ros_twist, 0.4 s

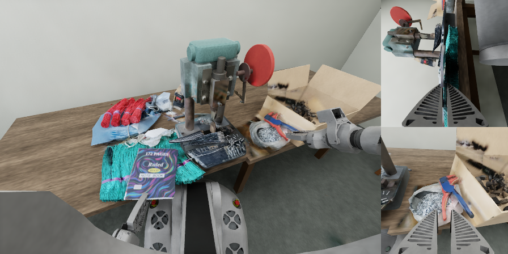R 254 -418 59, 74 13 -66, 24 -97 8, 30. L 17 189 -26, 98 -19 2, 1 -6 -100, 7. Base. Camera -228 25 532, 75 0 -67, 0 -100 0

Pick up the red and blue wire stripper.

right_twist: {linear: {x: 0.078, y: 0.020, z: -0.081}, angular: {x: 0.03, y: 0.05, z: -0.02}}
right_gripper: {position: 0.032}
left_twist: {linear: {x: -0.043, y: 0.015, z: 0.000}, angular: {x: 0.03, y: 0.05, z: -0.01}}
left_gripper: {position: 0.022}
cmd_vel: {linear: {x: 0.000, y: 0.000}, angular: {z: 0.000}}
